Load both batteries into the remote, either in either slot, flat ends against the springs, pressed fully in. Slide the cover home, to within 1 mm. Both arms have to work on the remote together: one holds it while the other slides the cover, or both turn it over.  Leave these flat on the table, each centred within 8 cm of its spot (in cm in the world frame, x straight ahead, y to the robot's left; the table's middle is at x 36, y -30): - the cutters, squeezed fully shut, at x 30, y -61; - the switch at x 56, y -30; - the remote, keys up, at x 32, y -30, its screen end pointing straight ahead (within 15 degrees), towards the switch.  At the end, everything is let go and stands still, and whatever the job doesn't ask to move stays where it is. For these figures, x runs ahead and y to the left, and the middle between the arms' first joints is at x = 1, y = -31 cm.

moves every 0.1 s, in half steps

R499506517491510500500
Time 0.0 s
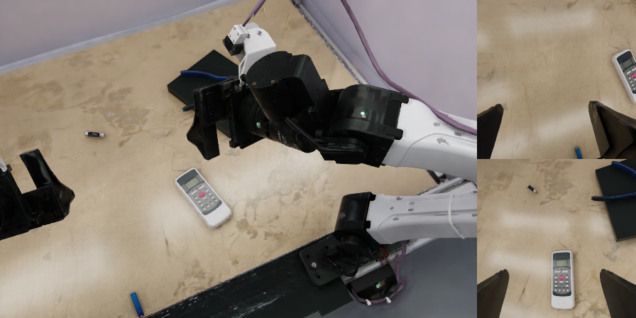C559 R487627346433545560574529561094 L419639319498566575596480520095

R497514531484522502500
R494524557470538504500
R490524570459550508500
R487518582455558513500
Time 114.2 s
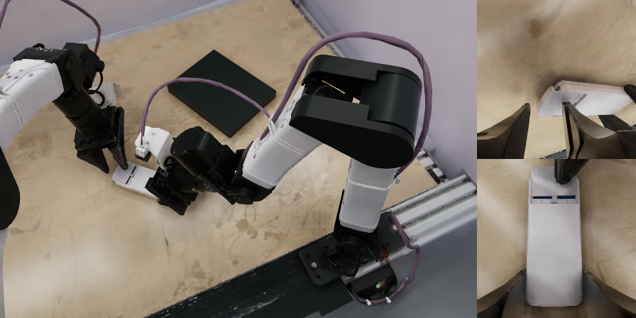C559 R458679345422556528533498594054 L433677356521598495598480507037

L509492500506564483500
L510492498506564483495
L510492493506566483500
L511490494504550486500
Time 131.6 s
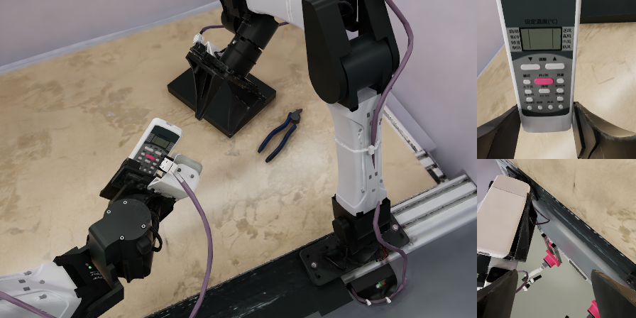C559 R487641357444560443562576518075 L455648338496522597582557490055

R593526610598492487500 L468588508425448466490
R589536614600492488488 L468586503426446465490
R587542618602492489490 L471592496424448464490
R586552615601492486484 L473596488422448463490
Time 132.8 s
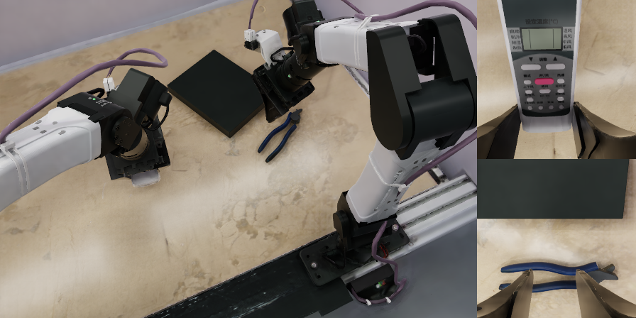C559 R515671385456587524567514573044 L450668348486591538595501531055

R503476567545500498500 L499536458456474480490
R501468555536500498500 L497548463466482489490
R502468545529500498500 L495564467474488495490
R502472536525500498500 L493568473480492500490
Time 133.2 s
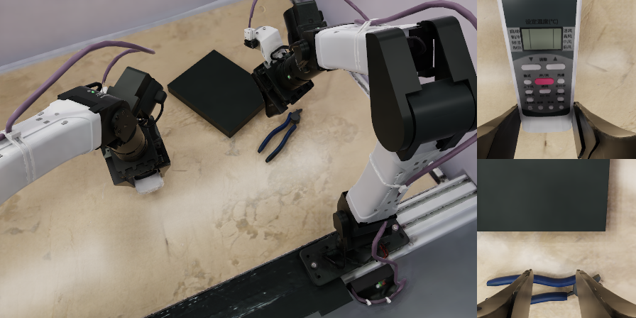C559 R515671389456584531567508574044 L451671346491596528592497538055

R504474530522500499500 L492570474483494503490
R502478525518500499500 L487566475483496503490
R502486516512500499500 L488564477485496504490
R501496507 L488554477485496504490
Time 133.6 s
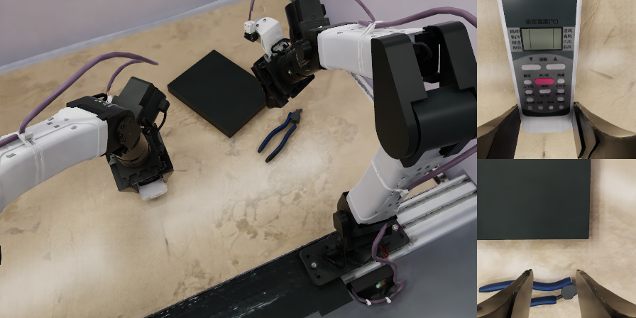C559 R515667393456581539567501574044 L452677346492596527592497538055

L486544476484496506490
R501504498 L485536476484496506490
R500504496 L485530474484496506490
R500504496 L485530474484496506490
R499504497 L484530473484496506490
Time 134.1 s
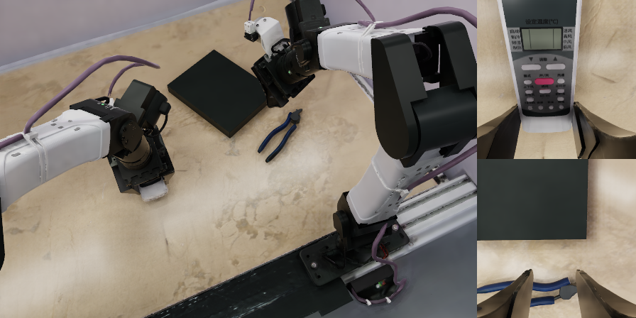C559 R516667393457581539567500574044 L452679346492596527592497539055

L485528474485496504490
L486520476487498505490
L488510482492498503490
L492506483492498503490
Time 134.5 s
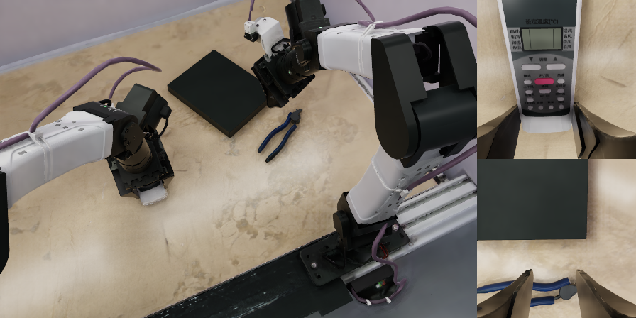C559 R516667393457581539567500574043 L451681345491597524592499540055

L492506483492498503490
L491500485494500504490
L493494486495500502490
L493496486495500502514
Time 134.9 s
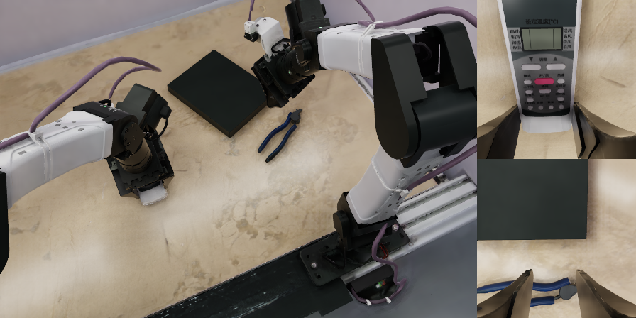C559 R516667393457581539567500574043 L451681345491597524592499540055

L493496486495500502511
L492496488495500502510
L498494495
L499494497
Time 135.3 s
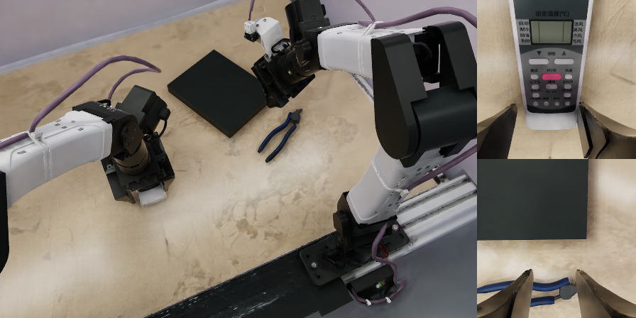C559 R516667393457581539567500574043 L450681343489597520592501540066

L500494500
L504462506500500500510
L508430512502500501510
L515394507503500499510
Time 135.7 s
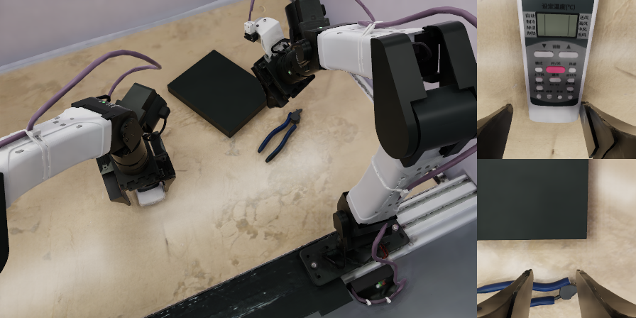C559 R516667393457581539567500574043 L450678342488598518591503540075

L521370503505500498500
L521356477
L523344458
L522376461505502498500
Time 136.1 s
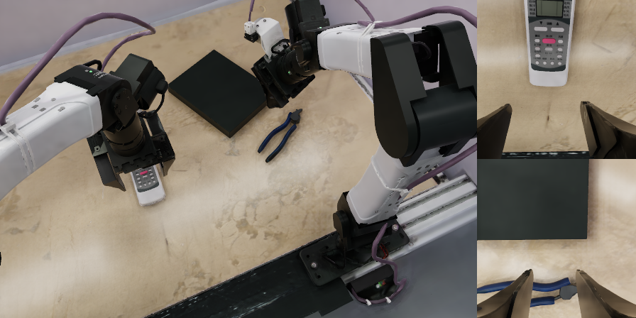C559 R516668393457581539567500574043 L452661341489598518591503541077

L514416473505502498500
L505458485
L502478495
L505480502
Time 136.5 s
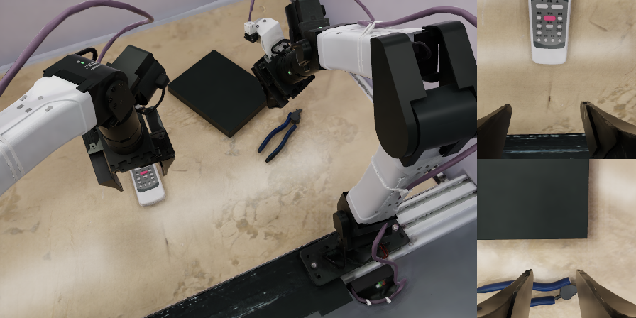C559 R516668393457582539567500574043 L453656338489598517591503540077

L506480505507500499500
L507480508507500499500
L507482510507500499500
L505484509507500499500
